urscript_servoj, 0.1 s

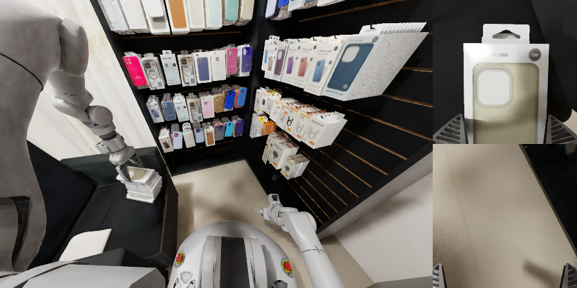R joints -67 0 0 -101 0 -56 0, 420 -229 -168, 48 0 -88, -1 -100 -1, 119. L joints -74 10 -136 -85 109 48 24, 430 511 172, 0 0 -100, 99 -12 0, 84. Base. Head 4 38. Camera 38 28 683, 78 8 -62, 6 -100 -5
servoj([-1.1718, 0.0084, 0.0075, -1.7672, 0.0069, -0.9705, -0.0038]) # right
rq_move(2) # right
servoj([-1.2907, 0.1782, -2.3689, -1.4903, 1.8970, 0.8318, 0.4174]) # left
rq_move(77) # left
set_base([0.000, 0.000, 0.0000])
set_head([0.0748, 0.6708])

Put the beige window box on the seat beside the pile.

servoj([-1.3757, 0.1261, -2.3248, -1.6586, 1.9463, 0.8244, 0.3492]) # left
rq_move(87) # left
set_base([0.000, 0.000, -0.0008])
